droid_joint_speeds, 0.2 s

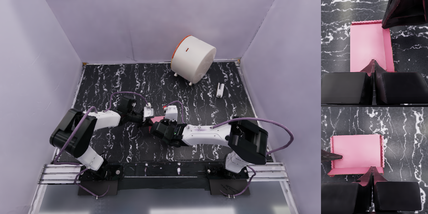R joints 68 96 51 -19 44 54, 222 -25 59, 78 4 -63, 6 -100 1, 0. L joints -25 94 38 4 53 45, 244 62 45, 1 -88 -47, -100 -1 0, 0. Camera -127 16 856, 51 0 -86, -1 -100 0

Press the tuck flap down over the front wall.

[0.06, 0.03, -0.04, 0.02, 0.03, 0.08, 1.00, 0.00, 0.00, 0.00, 0.00, 0.00, 0.00, 1.00]
